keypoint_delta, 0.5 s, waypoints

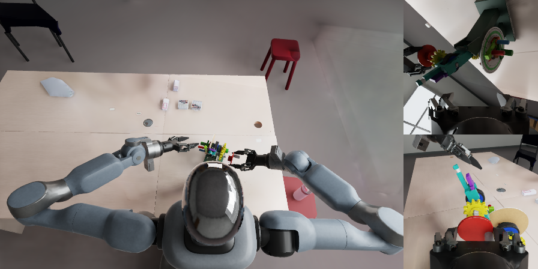R 156 1012 478, -83 49 27, 32 2 95, 64. L -31 957 546, 79 42 45, -61 46 65, 80. Camera 1247, 1 85 52, 100 -1 0

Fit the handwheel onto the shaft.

R495501502511493545485491466 L500500500497503503502498497
